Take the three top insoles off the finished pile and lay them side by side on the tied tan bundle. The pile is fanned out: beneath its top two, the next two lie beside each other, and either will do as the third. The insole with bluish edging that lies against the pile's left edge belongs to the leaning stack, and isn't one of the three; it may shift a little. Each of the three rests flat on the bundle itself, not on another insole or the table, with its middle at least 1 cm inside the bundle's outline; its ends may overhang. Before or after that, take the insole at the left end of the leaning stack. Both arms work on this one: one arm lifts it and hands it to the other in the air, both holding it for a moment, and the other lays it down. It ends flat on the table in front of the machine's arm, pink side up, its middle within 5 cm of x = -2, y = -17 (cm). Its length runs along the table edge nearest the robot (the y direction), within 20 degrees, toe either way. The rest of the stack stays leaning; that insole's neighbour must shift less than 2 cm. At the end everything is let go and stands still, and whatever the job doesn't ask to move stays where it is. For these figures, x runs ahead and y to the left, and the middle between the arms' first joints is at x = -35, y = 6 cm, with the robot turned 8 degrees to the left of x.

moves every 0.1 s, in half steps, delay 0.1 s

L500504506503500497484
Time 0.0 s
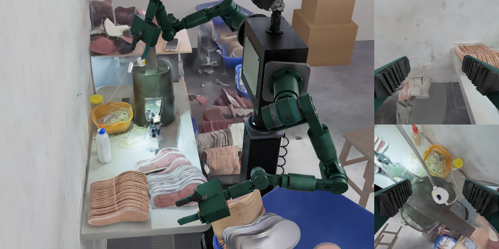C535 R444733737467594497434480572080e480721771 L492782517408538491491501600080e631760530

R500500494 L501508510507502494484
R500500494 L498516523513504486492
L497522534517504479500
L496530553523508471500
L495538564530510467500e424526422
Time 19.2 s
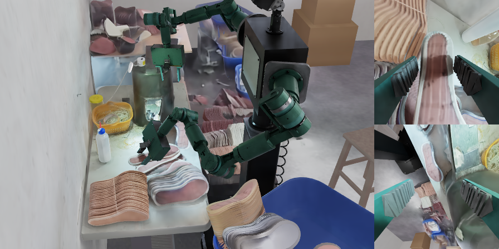C535 R484758718510599497406510531073e482717779 L450803619449585513469468590054e521753550

L429504404484516494490
L429508404484516494490
L430508406486516494490
L437506416486514496490
L446504426489514497490
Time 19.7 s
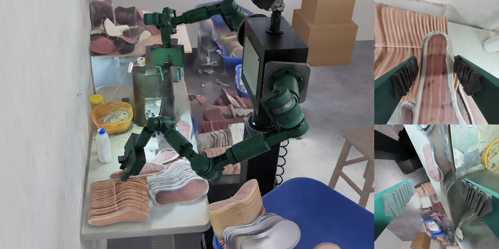C535 R484758718510599497406510531073e482717779 L432805595456589508484483597054e512744538

L456504442491510496490
L464504452493506498490
L477500471496506499490
L486500481
L493500491e502502506
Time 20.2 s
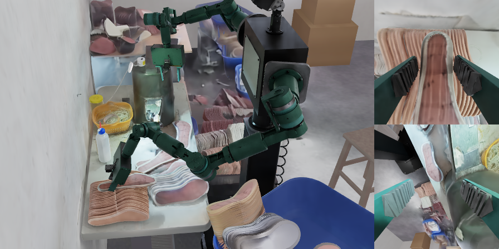C535 R484758718510599497406510531073e482717779 L423806582458591505491490599054e508740535

L497500497
L499500496
hold
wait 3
L497508497
L494516493498498501490
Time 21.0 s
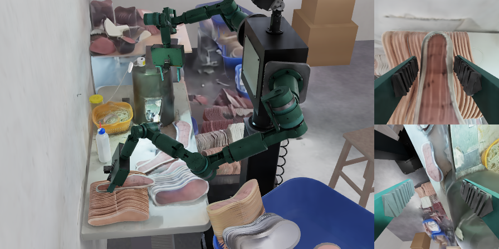C535 R484758718510599497406510531073e482717779 L421806580458591504491491599054e509740535

L492528492497496503490
L490538493
L495532495
L498520499
L498510501500500500519
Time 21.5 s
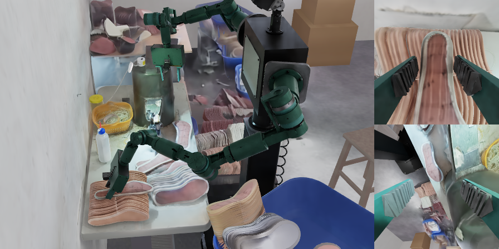C535 R484758718510599497406510531073e482717779 L420813579457590502489492599054e510741537

L500504500498500501519
L501500502501500502513
hold
hold
hold
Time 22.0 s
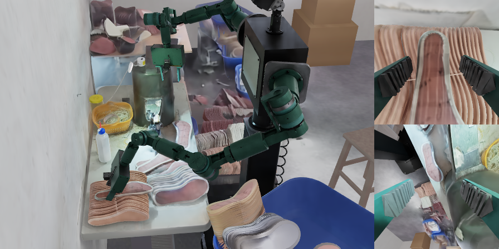C535 R484758718510599497406510531073e482717779 L420814580456590503490492599072e510742537

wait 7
L502488499
L504478499
L515460508500496500500
L524444518500494500500
L540452547504486499500
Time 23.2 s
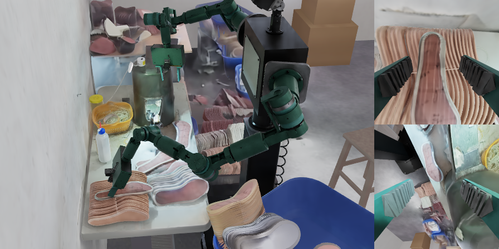C535 R484758718510599497406510531073e482717779 L423808582456590502488491599072e510742537

L554466572506478500500
L566478594506480500491
L575488603506480500491
L578496607506480500500e532522582
L579502609506482500500e537520587
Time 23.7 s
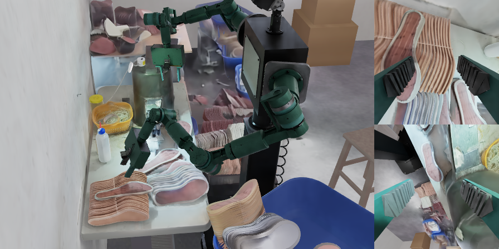C535 R484758718510599497406510531073e482717779 L438801602456590499468486594064e513744548

L578504607506484498500
L578504605506484498500
L564514592506486500500
L552524581504488501500
L530540554502492499500
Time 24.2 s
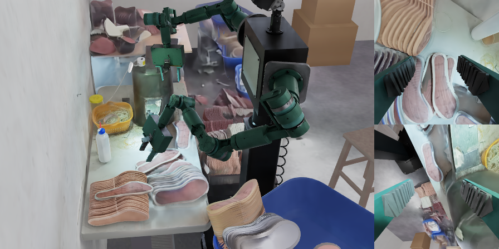C535 R484758718510599497406510531073e482717779 L456804627457590497454480586064e521746568

L515550537e510492528
L503542518e499492511
L498526507
L498510501
hold
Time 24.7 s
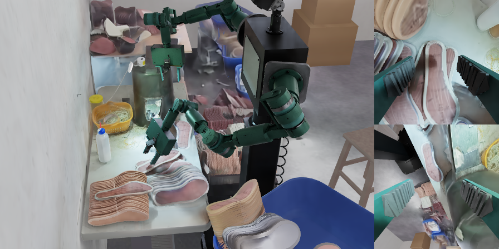C535 R484758718510599497406510531073e482717779 L458813633457590496452480585064e525744575

hold
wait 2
L498514501
L494526502496498501500
L497542505
L499552511496500501500
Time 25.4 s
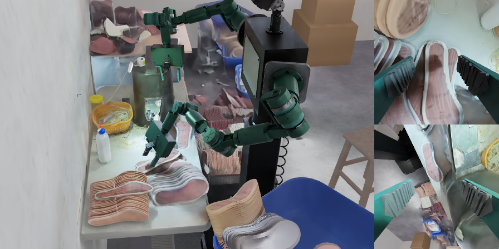C535 R484758718510599497406510531073e482717779 L458817634456590495451481585064e526744577

L503542510e501478527
L503524510
L501512504500500500477
L500502500500500500477
L500500500500500500486
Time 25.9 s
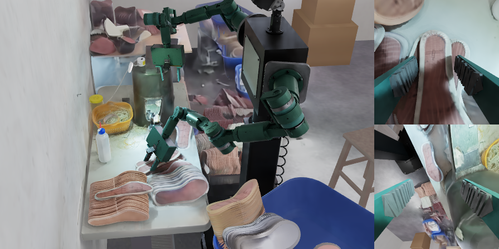C535 R484758718510599497406510531073e482717779 L458825635456589493451482585055e527741582

L501500502500500500487
L501500502500500500487
L500500500500500500487
hold
hold
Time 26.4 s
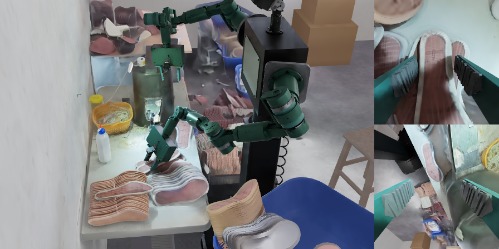C535 R484758718510599497406510531073e482717779 L458825635456589493451482586055e526741582

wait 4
L499490498
L499478498
L492454494500504500490
L484434486498508501490
L470428475496514501490
L462430467496516499490e444470449
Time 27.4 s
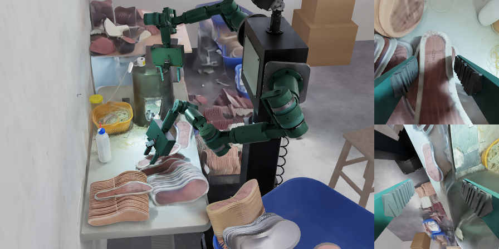C535 R484758718510599497406510531073e482717779 L457814635456590495456483588055e520739576

L437452445494520500490e445470437
L418468430494526502490
L408488418494526502490
L406498418494526502490
L414502423494524500490
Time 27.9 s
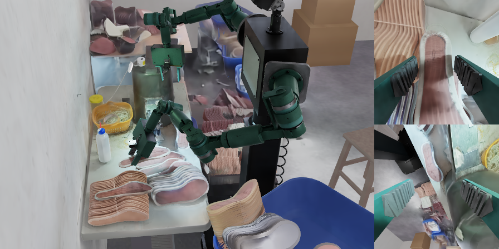C535 R484758718510599497406510531073e482717779 L439805619455589500477488597055e508733560

L422502431494522500490
L437500445496516501490
L451500458498512501490
L470500473498508501490
L481498483498506501490
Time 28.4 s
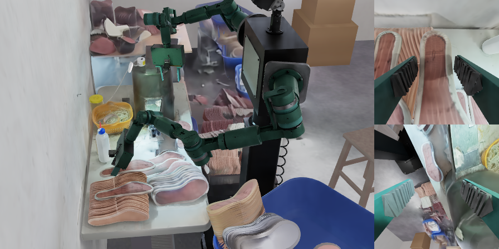C535 R484758718510599497406510531073e482717779 L422806604456590504493492599055e504730553

L490500493
L497500497
hold
hold
hold
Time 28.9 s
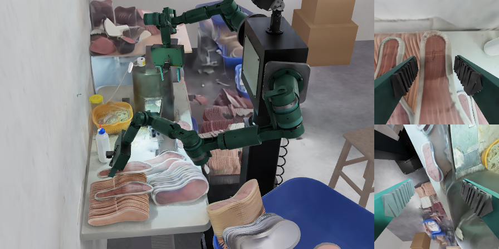C535 R484758718510599497406510531073e482717779 L420806603456590505495493600055e504729552

hold
L495508497
L493516496
L493528496
L493540498502502501490
L496532499
L500522500
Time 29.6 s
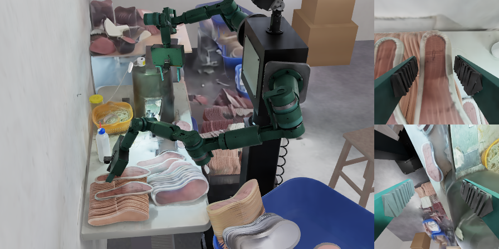C535 R484758718510599497406510531073e482717779 L418812601455589505495492600055e505731554

L501510502500500500519
L501502502498500501519
L501500502500500500512
hold
hold
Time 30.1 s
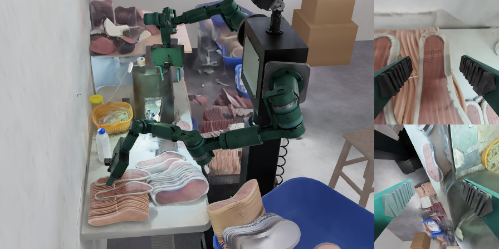C535 R484758718510599497406510531073e482717779 L418814601455589505495492600073e506732556

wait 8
L504490499
L506478498
L517458501501498502500
L527442507502496501500
L554452522507494504500
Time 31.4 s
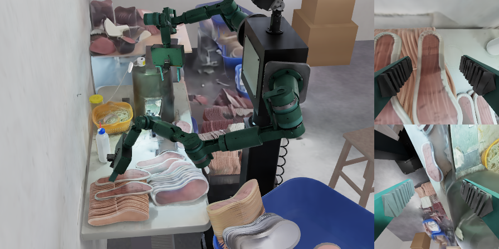C535 R484758718510599497406510531073e482717779 L421807603455589506495491599073e505732550

L576466535512490505500
L598492545512488505463
L606506553512488507463e543564496
L614520557512490505472e553572510
L613524555512490505484
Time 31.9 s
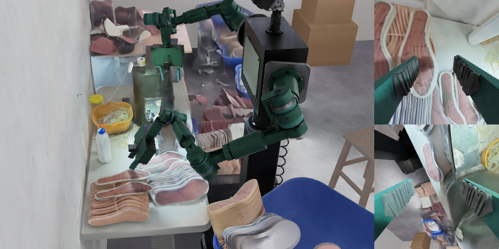C535 R484758718510599497406510531073e482717779 L444803614449586510485480597047e510741543

L596532552509492504494
L576542547507494502500
L542550538
L518556528502500501500
L502540516e526518518
